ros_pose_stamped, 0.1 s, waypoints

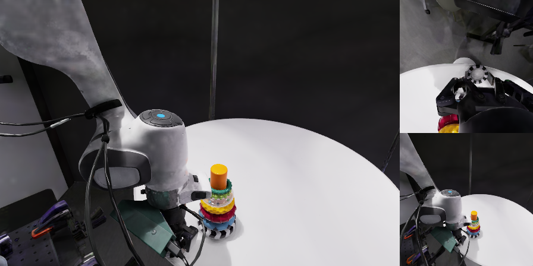R 365 -199 15, -1 2 -100, -20 98 2, 61. Camera 193 -486 503, 60 64 -48, 73 -68 0
pose: {position: {x: 0.3646, y: -0.1994, z: 0.0150}, orientation: {x: 0.101, y: -0.995, z: -0.008, w: 0.003}}
gripper: {position: 0.0609}

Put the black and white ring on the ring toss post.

pose: {position: {x: 0.3706, y: -0.2001, z: 0.0768}, orientation: {x: 0.103, y: -0.995, z: -0.004, w: 0.003}}
gripper: {position: 0.0207}
